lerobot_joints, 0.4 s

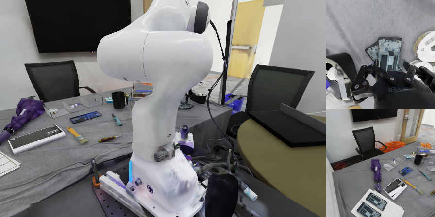R joints -55 55 6 -80 -7 135 -29, 457 -555 17, -1 1 -100, 33 94 0, 88. Camera -315 224 433, 72 -58 -38, -63 -78 0
{"j1.pos": -55.1, "j2.pos": 55.1, "j3.pos": 5.8, "j4.pos": -80.2, "j5.pos": -6.6, "j6.pos": 134.9, "j7.pos": -29.1, "grip.pos": 100}

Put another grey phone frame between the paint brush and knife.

{"j1.pos": -54.9, "j2.pos": 56.0, "j3.pos": 5.6, "j4.pos": -79.2, "j5.pos": -6.7, "j6.pos": 135.2, "j7.pos": -28.8, "grip.pos": 100}
